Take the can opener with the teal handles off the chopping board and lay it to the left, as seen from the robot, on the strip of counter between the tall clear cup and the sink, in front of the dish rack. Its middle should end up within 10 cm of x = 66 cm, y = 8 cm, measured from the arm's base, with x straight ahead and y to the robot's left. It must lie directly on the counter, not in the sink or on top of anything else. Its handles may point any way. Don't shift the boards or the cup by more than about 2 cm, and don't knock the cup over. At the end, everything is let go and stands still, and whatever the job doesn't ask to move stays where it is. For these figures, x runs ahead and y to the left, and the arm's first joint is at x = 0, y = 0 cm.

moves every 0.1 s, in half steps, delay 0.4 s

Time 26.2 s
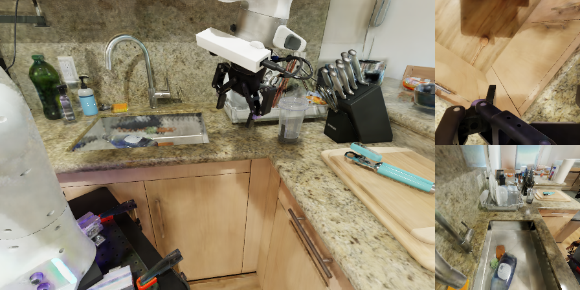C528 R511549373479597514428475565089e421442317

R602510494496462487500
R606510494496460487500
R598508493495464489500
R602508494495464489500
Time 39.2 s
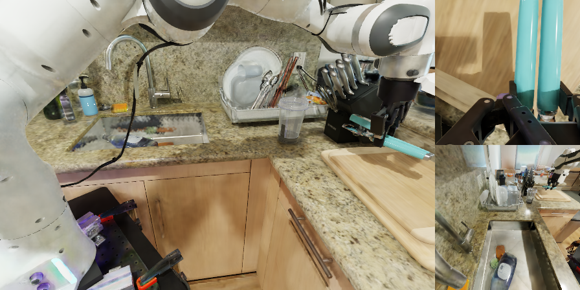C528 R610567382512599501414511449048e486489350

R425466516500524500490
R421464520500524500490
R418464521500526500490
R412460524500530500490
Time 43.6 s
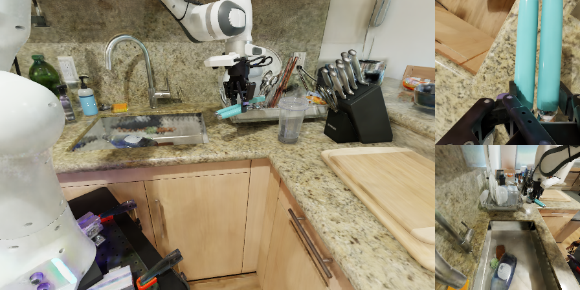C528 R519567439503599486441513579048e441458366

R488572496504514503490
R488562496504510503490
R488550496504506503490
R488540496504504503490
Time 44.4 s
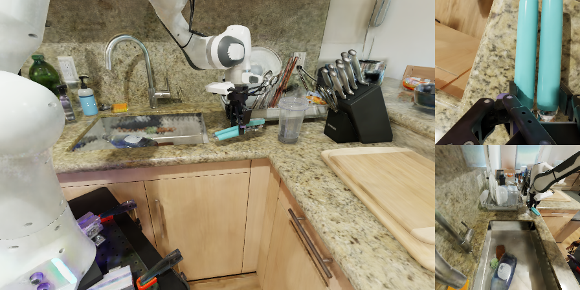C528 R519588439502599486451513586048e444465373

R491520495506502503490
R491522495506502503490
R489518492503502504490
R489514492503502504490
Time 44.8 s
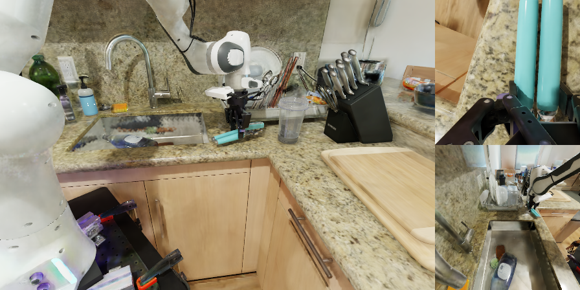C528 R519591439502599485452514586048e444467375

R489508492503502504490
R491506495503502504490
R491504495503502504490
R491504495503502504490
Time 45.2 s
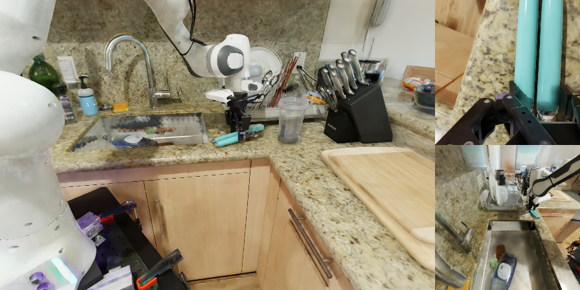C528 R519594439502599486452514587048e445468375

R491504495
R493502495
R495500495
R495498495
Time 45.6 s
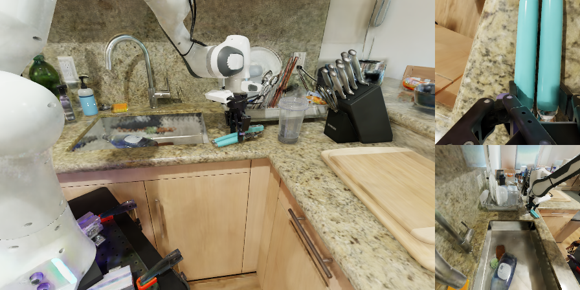C528 R519594439501599486452513587048e445468375

R495496495
R495496495
R495496495
R496496497
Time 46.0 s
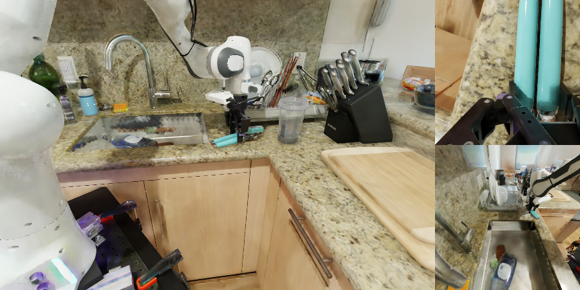C528 R518595439500599487453512587048e445468375

hold
hold
hold
hold
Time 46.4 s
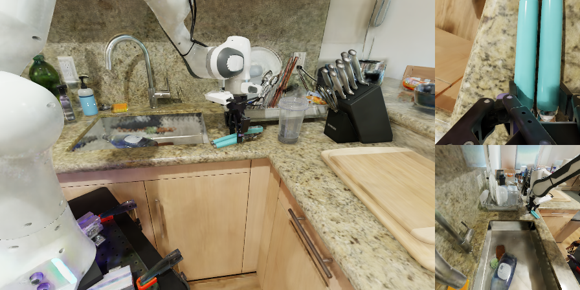C528 R518595439500599487452511587048e445467375

hold
hold
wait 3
R502500500500500498523
R502500500500500498523
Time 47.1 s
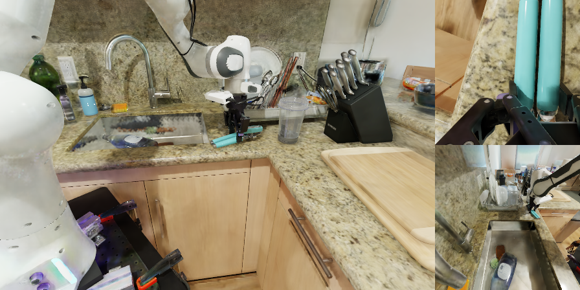C528 R517594439500599487452511587048e445467375

R502502500500500500523
R500502498500500500517
R500506498500500500508
R499506496
R498506498
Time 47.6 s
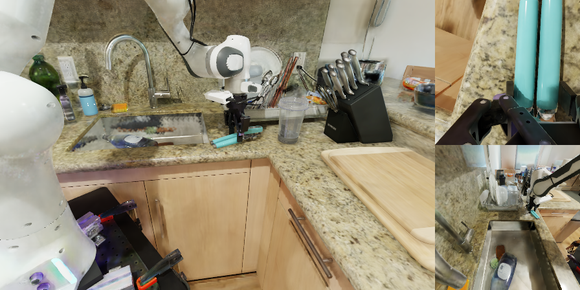C528 R518594439500599488452511587058e445467374

R500506498
R500504500
hold
hold
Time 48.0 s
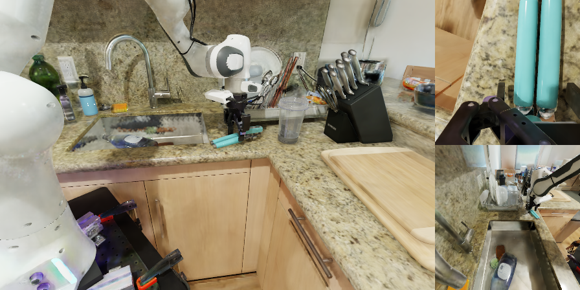C528 R518594439500599488452511587071e445467374

hold
R500480502500500500509
R500458500500500500509
R497416496500500500515
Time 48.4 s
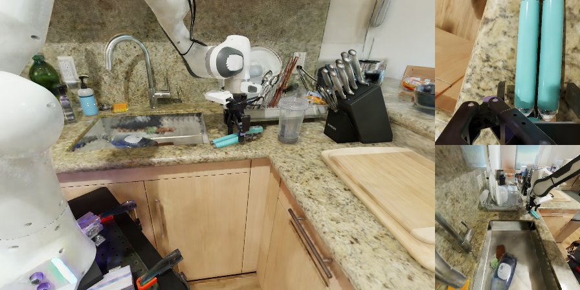C528 R517594438500599488452511587071e445467374

R491380489498500500508
R476360470496500501507
R466352453494500501500
R468394455494502501500
R473438462492504501500
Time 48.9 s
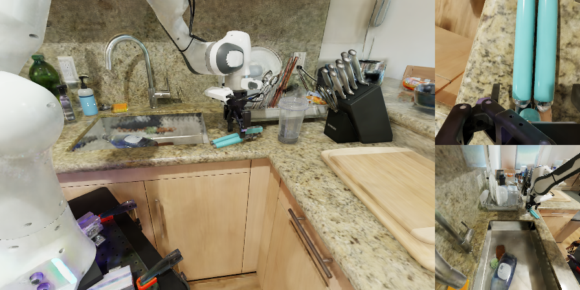C528 R518589440501599490452509587085e444464372

R482478469492504499500
R489498476490504499500
R492504481490504499500
R496500485492506497500
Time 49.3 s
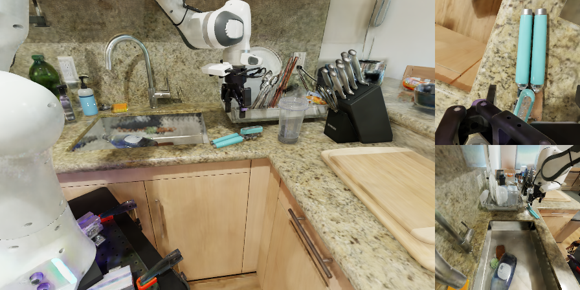C528 R515570438500600491451507587088e440457363

R497496490492504497500
R499494494
R501494496
R502494500
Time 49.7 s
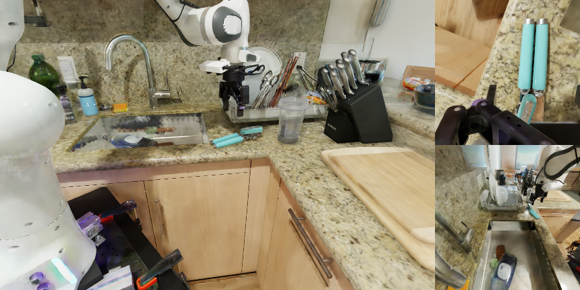C528 R514569435500600490451509587088e439455361

R504494501
R504496503
R502496502
hold
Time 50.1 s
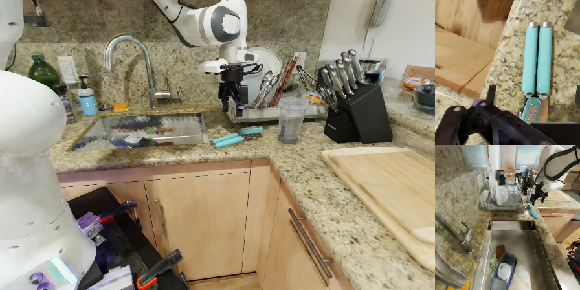C528 R513569434501599487452512587088e438455361

hold
hold
hold
hold
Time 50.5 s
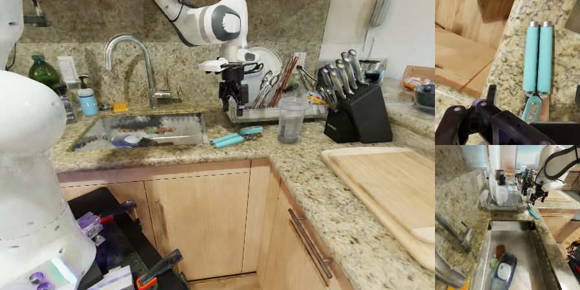C528 R513569434501599487452512587088e438455361

hold
hold
hold
hold
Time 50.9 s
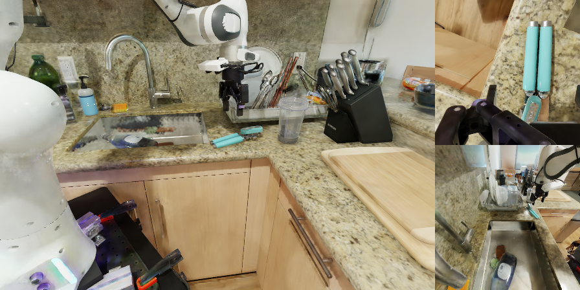C528 R514569434501599487452512587088e438455361

hold
hold
hold
hold
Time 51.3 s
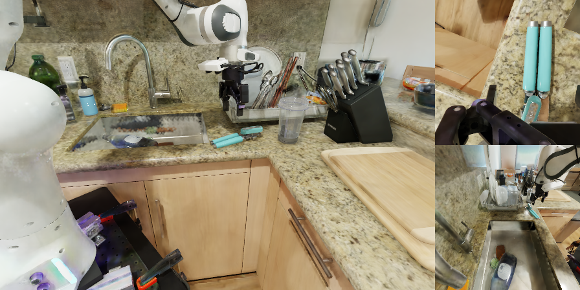C528 R514569434501599487452512587088e438455361

hold
hold
hold
hold
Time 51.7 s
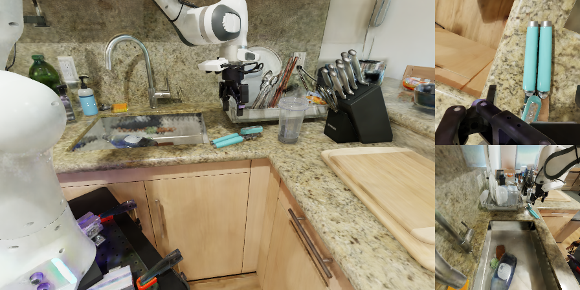C528 R514569434501599487452512587088e438455361

done
